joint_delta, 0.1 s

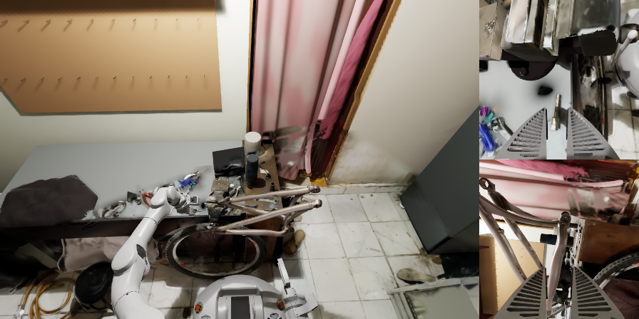R joints -129 4 5 -117 77 -10 34, 347 -191 853, 99 15 -2, 0 -13 -99, 42. L joints 14 39 61 -61 12 10 -60, 698 236 784, 33 -22 -92, -94 2 -34, 34. Camera -53 17 2009, 67 -3 -74, -5 -100 0

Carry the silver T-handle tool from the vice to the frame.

R506500499509509495509499 L498492503515503493505501
